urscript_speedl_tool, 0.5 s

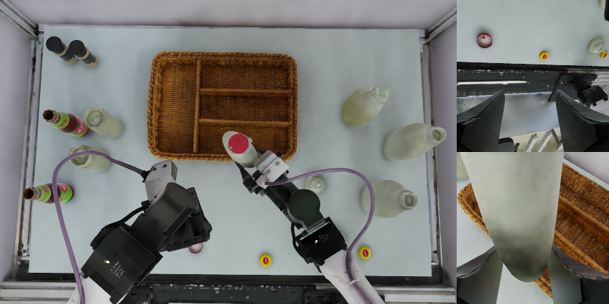R 42 805 74, -65 23 73, 74 -4 67, 44. L -70 735 -77, 27 95 18, 92 -31 26, 54. Camera 1008, 0 99 11, 100 0 0

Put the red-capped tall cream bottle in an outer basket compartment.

speedl(in_tool([0.018, 0.069, 0.094, 0.19, -0.08, 0.03]), a=5) # right
rq_move(165) # right
speedl(in_tool([-0.004, -0.004, -0.022, 0.02, 0.01, -0.34]), a=5) # left
rq_move(92) # left
